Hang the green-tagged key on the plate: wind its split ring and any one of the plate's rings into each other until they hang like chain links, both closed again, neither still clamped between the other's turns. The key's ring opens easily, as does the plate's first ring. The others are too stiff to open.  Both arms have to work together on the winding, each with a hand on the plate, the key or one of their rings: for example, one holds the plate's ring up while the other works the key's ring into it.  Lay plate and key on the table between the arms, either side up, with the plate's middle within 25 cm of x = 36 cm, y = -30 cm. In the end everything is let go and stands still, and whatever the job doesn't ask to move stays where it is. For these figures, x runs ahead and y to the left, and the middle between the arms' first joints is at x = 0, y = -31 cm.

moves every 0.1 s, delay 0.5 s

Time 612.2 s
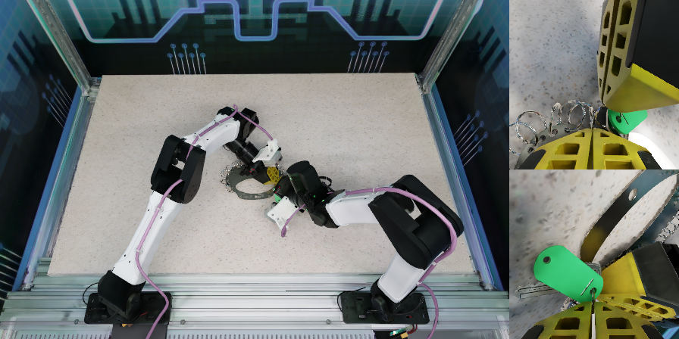C559 R514726374462568563428436526003 L513731377569553450451483414002

R502499502501501500498
R503499503
R504499504
R504499504501502500498
R504499504
R504499503
R503499503
R503499503
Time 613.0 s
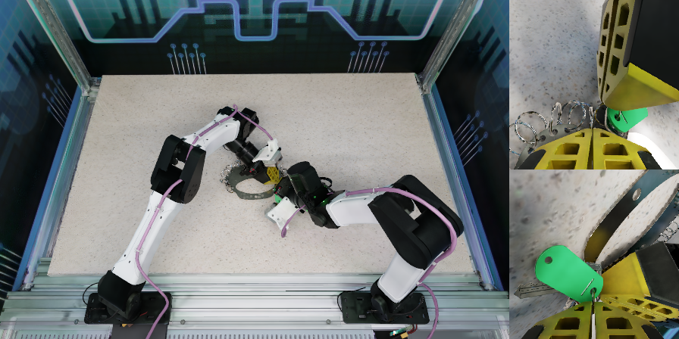C559 R515726374463568563428436527003 L513731377569553450451483414002

R503499503
R503499503
R503499503
R503499503
R502499503
R501498502
R502499502
R501499502
R501499502
R501499502
R501499502
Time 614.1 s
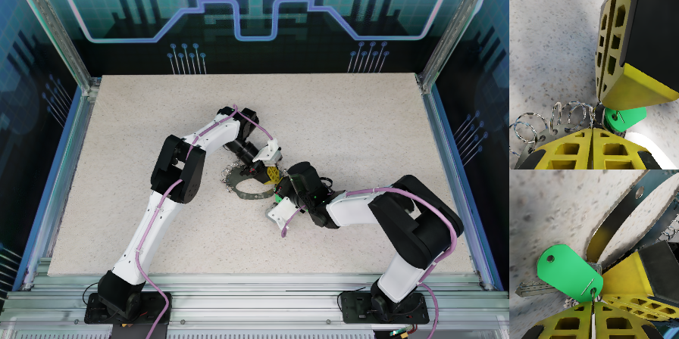C559 R515726375463568563428436527003 L513731377569552450451483414002

R501499502
R501499502
hold
R501499502
R501499501
R501499501
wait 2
R500497502
R499495503502501500498
R499495503
R499495503
R499495503
R499495503
R500495503
R500495503
R500495503
R500495503
R499496502
R500496502
R500496503
R500496502
R500496502
R502498503501502499498
R505500503
